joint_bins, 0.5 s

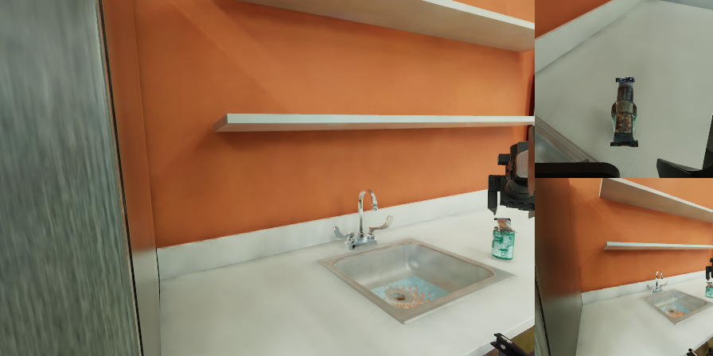R joints -57 122 105 -13 0 0, 328 -507 189, 48 -73 -49, -84 -54 -1, 74. Camera -107 444 431, 92 -36 -13, -37 -93 -4

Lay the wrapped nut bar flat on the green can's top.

128 117 118 126 129 128 255
